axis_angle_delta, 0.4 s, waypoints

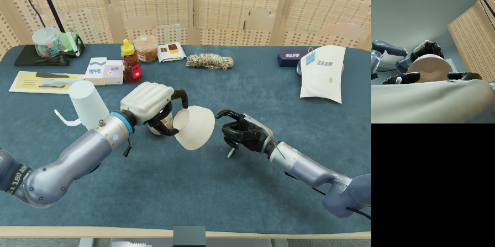R 395 -65 155, -5 81 58, 91 28 -31, 46, tips -14 90 124, -25 130 142, -35 75 101, -46 77 80, -64 76 77. L 367 39 208, 4 -69 -72, 90 -30 33, 55, tips 4 86 130, 18 133 147, 28 73 100, 37 82 77, 52 86 66. Camera 3 -3 715, 57 4 -82, 6 -100 -1

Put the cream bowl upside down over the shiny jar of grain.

right position: -2.2 -7.8 0.1; rotation: -0.52 0.08 -0.85 0.4; gripper: 9.6; thumb: -0.3 -1.5 1.3; index: 0.2 2.0 0.0
left position: 7.7 5.3 -2.3; rotation: 0.99 0.11 0.12 29.2; gripper: 3.4; thumb: 0.0 0.0 0.0
